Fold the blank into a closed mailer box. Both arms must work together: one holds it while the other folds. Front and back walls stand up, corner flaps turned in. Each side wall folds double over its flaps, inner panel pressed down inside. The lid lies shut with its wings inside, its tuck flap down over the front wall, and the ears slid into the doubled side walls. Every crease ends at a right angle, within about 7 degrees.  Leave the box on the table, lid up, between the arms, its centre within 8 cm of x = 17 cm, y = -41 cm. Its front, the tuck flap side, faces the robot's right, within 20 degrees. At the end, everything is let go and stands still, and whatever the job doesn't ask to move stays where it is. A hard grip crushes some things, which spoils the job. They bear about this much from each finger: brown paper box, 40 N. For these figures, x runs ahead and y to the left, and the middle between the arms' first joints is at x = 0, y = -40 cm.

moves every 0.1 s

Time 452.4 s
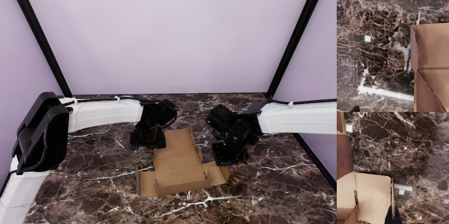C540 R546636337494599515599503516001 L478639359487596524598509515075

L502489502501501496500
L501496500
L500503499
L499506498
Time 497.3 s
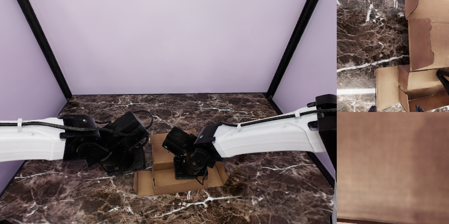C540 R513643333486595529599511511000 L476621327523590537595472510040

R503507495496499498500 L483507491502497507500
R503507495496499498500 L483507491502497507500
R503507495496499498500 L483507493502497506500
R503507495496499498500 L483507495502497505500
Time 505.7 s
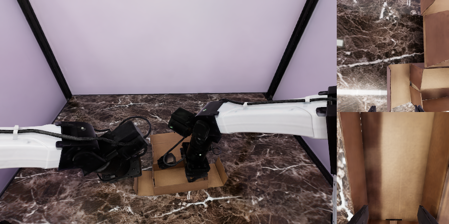C540 R516635328483599497487501599060 L472623325516590540597477513040

R500501500500500500505
hold
hold
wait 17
R500500500500500500505
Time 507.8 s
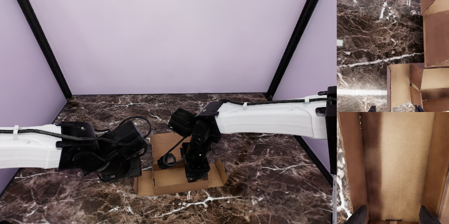C540 R516635328483599497487501599064 L472623325516590540597477513040

R500500500500500500505
hold
hold
hold
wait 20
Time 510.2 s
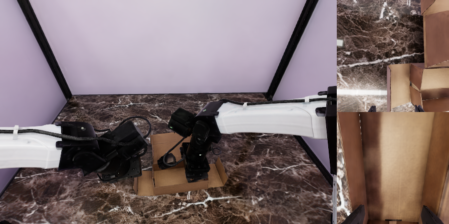C540 R516635328483599497487501599068 L472623325516590540597477513040

R500500500500500500505
R500500500500500500505
hold
hold
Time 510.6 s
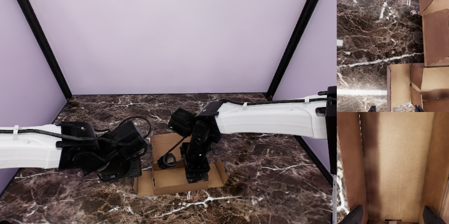C540 R516635328483599497487501599072 L472623325516590540597477513040

hold
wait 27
R500499500500500500495
R499497499500500500495
R499491498500500499492
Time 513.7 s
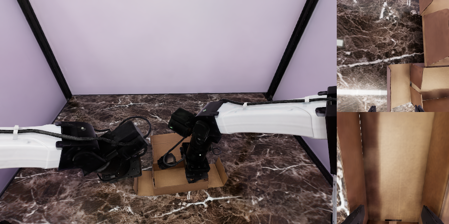C540 R516635328483599497487501599067 L472623325516590540597477513040

R498485497500500498492
R498486498496522497492
R496487500494544498492
R497492499491563498492
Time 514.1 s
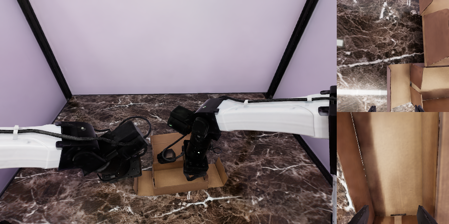C540 R516633328485599497509505600056 L472623325516590540597477513040

R498495498489573498492
R497494499488578498492
R497495499488581498492
R497494499488582498492 L500502499501500493512
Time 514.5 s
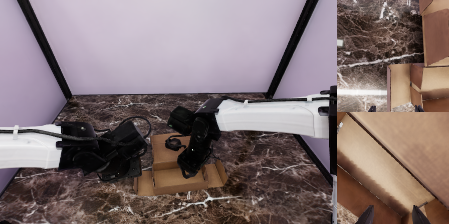C540 R516633328485599497572513568045 L472623325516590540596477513042

R496494499488583498492 L501504499502501486512
R494498503496561500492 L501505498502501480516
R493501506504540501492 L507497501504501474509
R492504510511521501492 L514496506506501470509
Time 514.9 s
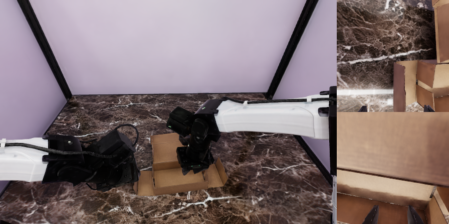C540 R516634328486599500597513519034 L468628322527588540593465513060

R492507512515512500492 L518501506506501468500
R493509514519507502492 L519504507506501468505
R492510515520505503492 L521501508506501469500
R493508513519504504492 L523493509507501471500
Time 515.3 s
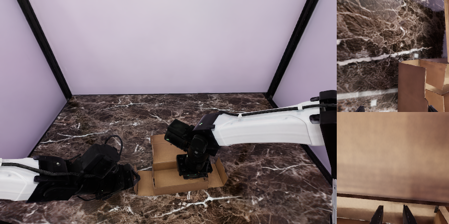C540 R516642328491599511599508513023 L468636322545579541584447513065

R490500515516503506492 L523483510507501477500
R488494516513502507492 L520479509506501482500
R488494515509502506492 L516480508504501488500
R489497512507501505493 L510485505502501491500
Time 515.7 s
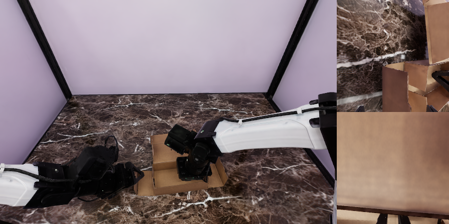C540 R515643330488598519599509513012 L472634323555571544576436510065

R490500510506501504495 L506489503501500494500
R495502507505501502495 L505491503501500495500
R497505506504501501495 L504492502501500496500
R498507504504501501495 L503494502501500497500
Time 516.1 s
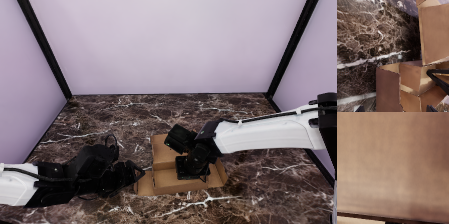C540 R514643331487597521599511513000 L474633324557569544574433509065

R497506503503500501500 L501496501
R497506503503500501500
R497506503
R497506503503500501506
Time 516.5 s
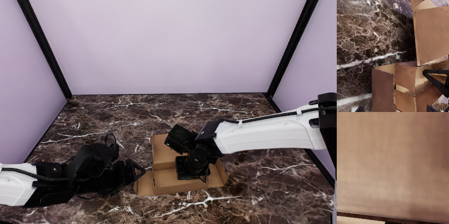C540 R514643331486597521599511513000 L474631324558568545572432509065

R497506503
R497506503
R497506503
R497506503
R497506503
R497506503
R497506503
R497506503
R497506503
R497506503
R497506503 L506506501
R497506503 L512512503500501500500
R497506503 L515516503
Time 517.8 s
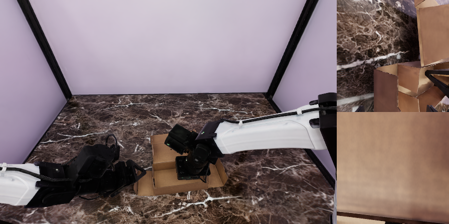C540 R514643331486597522599511513000 L474634324557569544573433510065

R497506503 L518515503
R497506503 L519505503
R497506503 L521498503502501497500
R497506503 L519493504503500497500
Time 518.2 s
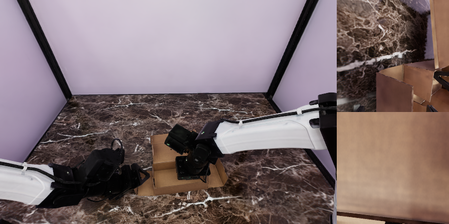C540 R514643331486597522599511513000 L477638325557570543574433510065

R497506503 L517493504
R497506503 L516491504
R497506503 L516489505
R497506503 L515487505
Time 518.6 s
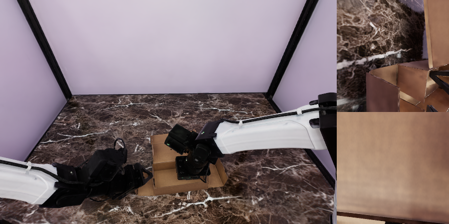C540 R514643331486597522599511513000 L480637325558569543573432509065

R497506503 L513486505
R497506503 L511487503
R497506503 L512486503
R497506503 L513484503
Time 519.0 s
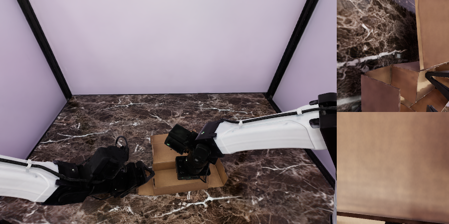C540 R514643331486597522599511513000 L481636325558569543573432509065

R497506503 L514483503
R497506503 L514483503501500499505
R497506503 L514483503501500499505
R497506503 L515483503
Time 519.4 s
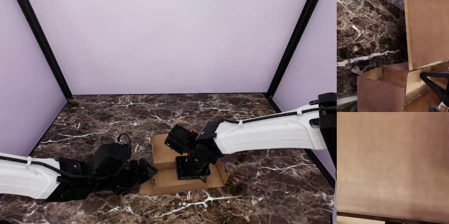C540 R514643331486597522599511513000 L483633326558569543573432510069

R497506503 L516484502
R497506503 L515486502
R497506503 L514488502
R497506503 L512492502502499501495
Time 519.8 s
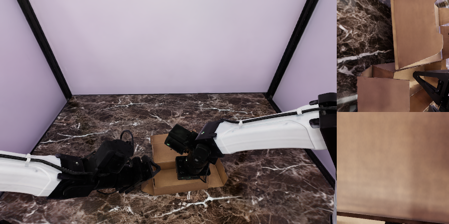C540 R514643331486597522599511513000 L486630326559568543572431509069

R497506503 L511494502502499501495
R497506503 L511495502502499501492
R497506503 L510496503501499501493
R497506503 L511496503501499500492
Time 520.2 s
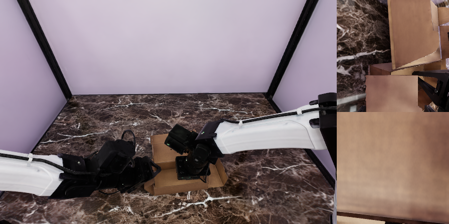C540 R514643331486597522599511513000 L487630326559569543573432509059

R497506503 L511496503501500500494
R497506503 L510496503501500500493
R497506503 L511495503502500500495
R497506503 L511494503502500499495
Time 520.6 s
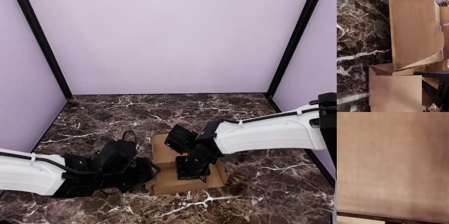C540 R514643331486597522599511513000 L487631326558569543573433510052

R497506503 L512494503
R497506503 L511494502
R497506503 L511494503
R497506503 L511494502
R497506503 L511494502
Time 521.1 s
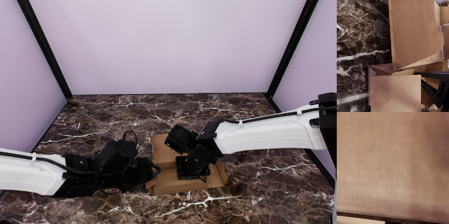C540 R514643331486597522599511513000 L487631326557570543574433510051

R497506503 L511494502
R497506503 L510494502
R497506503 L509494502
R497506503 L509494502501501497500
R497506503 L509494502501501497500
R497506503 L509494502501501497500
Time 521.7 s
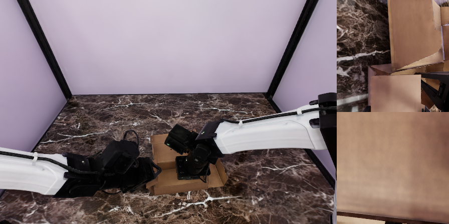C540 R515643331486597522599511513000 L488631326556570544574434510051

R497506503 L509494502501501497500
R497506503 L508494501501501497500
R496506502 L508494501501501497500
R496506502 L508494501501501497500
R496506502 L508494501501501497500
R496506502 L508495501501501497500
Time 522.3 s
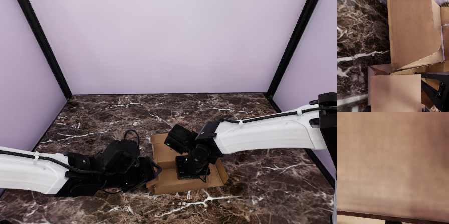C540 R515643332487597523599511512000 L488631326556570544575434510051

R496506502 L507494501501501497500
R496506502 L507494501501501497500
R496506502 L507495501501501497500
R496506501 L507495501501501497500
R496506501 L507495501501501497500
R496506501 L506494501501501497500
R496506501 L506494501501501497500
R496506501 L506495501501501497500
R496506501 L506495501501501497500
R496506501 L506495501501501497500
R496506501 L506495500501501497500
R496506501 L503498501501502497500
R496506501 L501501502501502497500
R496506501 L500502502501502497504
R496506501 L500502502501502497500
R496506501 L499503500500502498505
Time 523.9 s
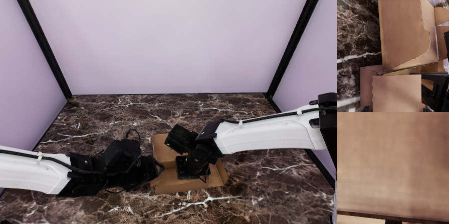C540 R515643332487596523599511512000 L491630327559567545572431508054

R496506501 L493507499
R496506501 L490512498499501504509
R496506501 L489514498499501505508
R496506501 L485514497498501508505
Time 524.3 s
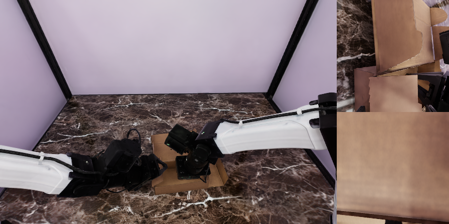C540 R515643332487596523599511512000 L492630327561566545571430507063

R496506501 L480514496498501512500
R496506501 L476511496497501515500
R496506501 L473509496497500518500
R496506501 L471505496497500519500
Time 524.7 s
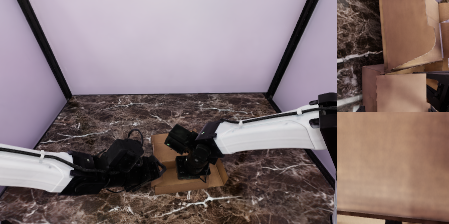C540 R515643332487596523599511512000 L490631327556571542576435508063

R496506501 L468504496498500520500
R496506501 L464504496498500522495
R496506501 L462504496498499522495
R496506501 L461505496498499522492
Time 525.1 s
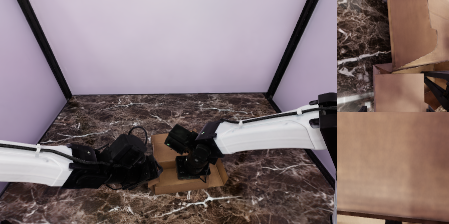C540 R515643332487596523599511512000 L487631326548578541583445508059

R496506501 L460506495498499523495
R496506501 L461506496498499523493
R496506501 L463505496499499523495
R496506501 L467505496499499519500
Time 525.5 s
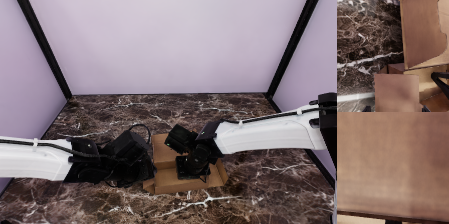C540 R515643332487596523599511512000 L482630326537584540589456509051

R496506501 L466508496499499519500
R496506501 L466511495498500519500
R496506501 L470510495498500517500
R496506501 L471510495498500516500
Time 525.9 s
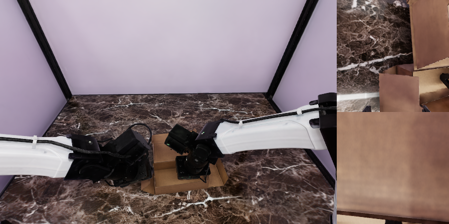C540 R515643332487596523599511512000 L479630326531586540592463510051

R496506501 L471511495498500516500
R496506501 L471511495499500516500
R496506501 L473510496499500515500
R496506501 L475508496499500514500
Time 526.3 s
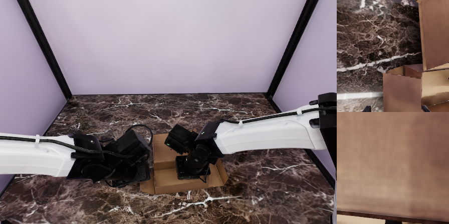C540 R515643332487596523599511512000 L477632326526588540594468510051

R496506501 L477507496499500512500
R496506501 L478506496499500511500
R496506501 L478506496499500510500
R496506501 L479506495499500510500
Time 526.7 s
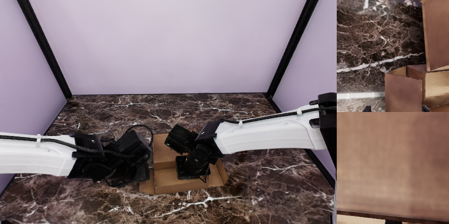C540 R515643332487596523599511512000 L476632326523589540595470510051

R496506501 L480505496499500509500
R496506501 L484504496499500507500
R496506501 L488503497499500505500
R496506501 L492501498
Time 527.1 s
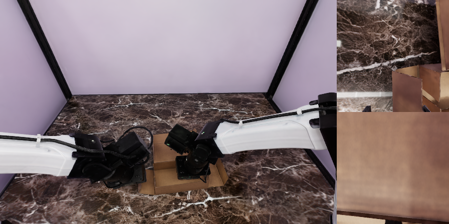C540 R515643332487596523599511512000 L472633325517590539597477510051

R496506501 L495500498
R496506501 L498499499
R496506501
R496506501
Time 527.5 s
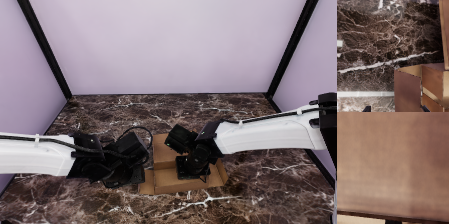C540 R515643332487596523599511512000 L472633325517591539597478510051

R496506501
R496506501 L500502499
R496506501 L500502499
R496506501
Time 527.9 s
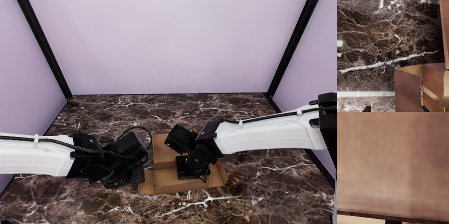C540 R515643332487596523599511512000 L471633325517591539597478510051

R496506501
R496506501
R496506501
R496506501 L504502501
R496506501 L506503502
R496506501 L508508502
R496506501 L508512502
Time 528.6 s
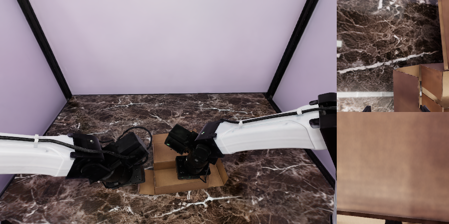C540 R515643332487596523599511512000 L472633325517590539597477510051

R496506501 L507513501
R496506501 L507515500499499501495
R496506501 L506515500499499501495
R496506501 L506514500499499501494
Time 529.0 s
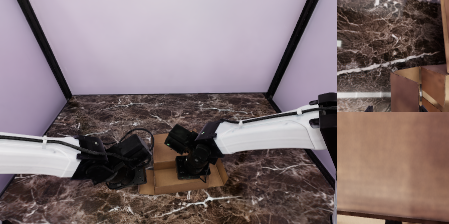C540 R515643332487596523599511512000 L473636326517590539597477510046

R496506501 L504511500500500500492
R496506501 L502508499500500500492
R496506501 L500506498500500500492
R496506501 L499504499500500501492
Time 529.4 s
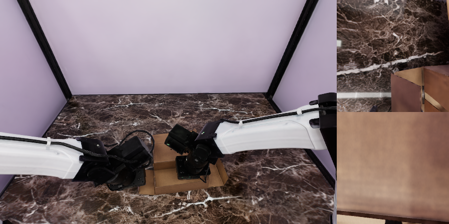C540 R515643332487596523599511512000 L473637326517590539597477510035

R496506501 L499502499500500500492
R496506501 L498501499500500500492
R496506501 L498501499500500500492
R496506501 L498499500500500500492
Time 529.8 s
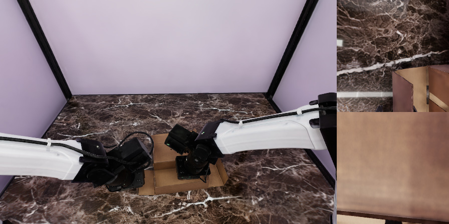C540 R515643332487596523599511512000 L472638325516591538597478510024

R496506501 L499498501500500499492
R496506501 L500498501500500499492
R496506501 L500498500500500500492
R496506501 L500499500500500500493
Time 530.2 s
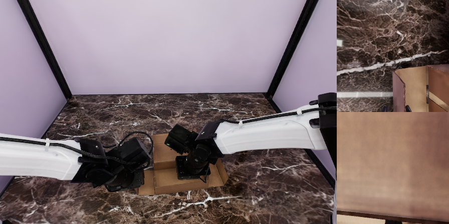C540 R515643332487596523599511512000 L472638325517591539597478510013

R496506501 L500499500500500500494
R496506501 L500499500500500500495
R496506501 L500499500500500500495
R496506501 L500499500500500500495
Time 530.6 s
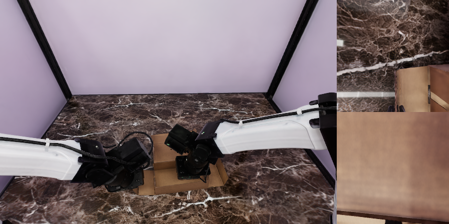C540 R515643332487596523599511512000 L472638325516591539597479511001

R496506501 L502498500
R496506501 L502498500
R496506501 L502498500
R496506501 L502499500
R496506501 L502499500500501499506
R496506501 L502499500
R496506501 L502499500
R496506501
R496506501
R496506501
R496506501
R496506501
R496506501 L502498500
R496506501 L502495500
R496506501 L503490500500501499500
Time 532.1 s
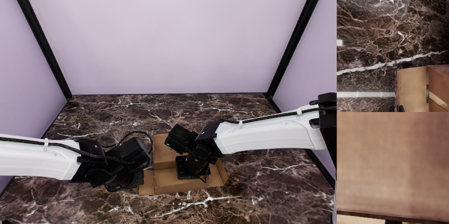C540 R515643332487596523599511512000 L472637325517591539597478511001

R496506501 L505486500500501498500
R496506501 L507482501501501496500
R496506501 L509480501501500495500
R496506501 L511479502501500494500
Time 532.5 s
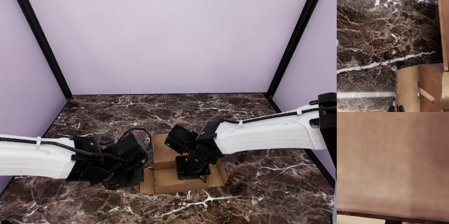C540 R515643332487596523599511512000 L473634325521589539596473511001

R496506501 L513480502501500494500
R496506501 L514482502501500493500
R496506501 L515484502501500492500
R496506501 L516485502501500492500
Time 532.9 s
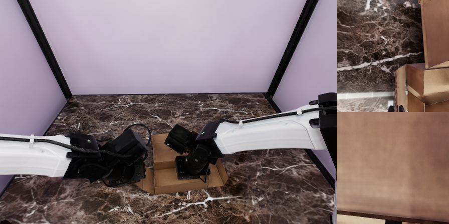C540 R515643332487596523599511512000 L476630326526588540594467510001

R496506501 L518486502501500492500
R496506501 L516488502501500493500
R496506501 L516489502501500494500
R497506500 L517490501500500494500
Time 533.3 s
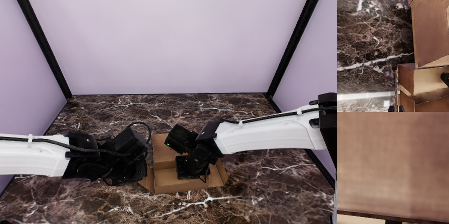C540 R515643332486596523599511512000 L478629326530586540593463510001

R497506500 L516491501500500495500
R497506500 L517491501500499495500
R497506500 L517493501500499495500
R498506500 L516494501500499495500
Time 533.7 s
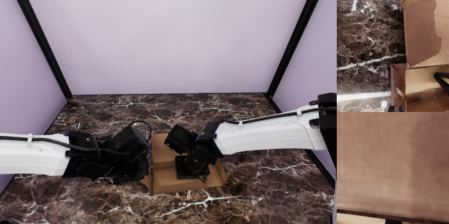C540 R514643332485596524598512513000 L480628327532586541592461510001

R500506500 L516495501500500496500
R500506500 L515495501500500496500
R500506499 L514496500500500497500
R500506499 L513496500
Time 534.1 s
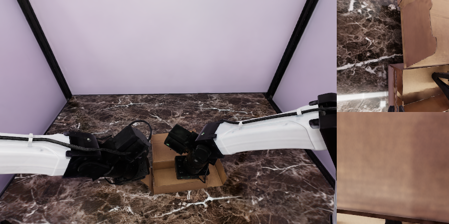C540 R514643332485596524598512513000 L481627327533585541591460510001

R500506499 L512496500
R500506499 L512496500
R500506499 L512496500
R500506499 L511496500
R500506499 L507497500
